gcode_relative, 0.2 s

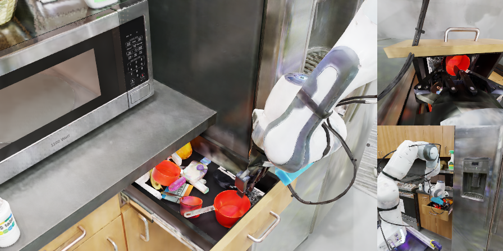R 548 25 -63, 17 17 -97, -11 98 15, 34. Camera 101 603 720, 59 -51 -63, -66 -75 0

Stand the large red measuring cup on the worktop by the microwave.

G91 G1 X-0.3 Y0.0 Z-5.3 A0.0 B0.0 C0.0 S34.2
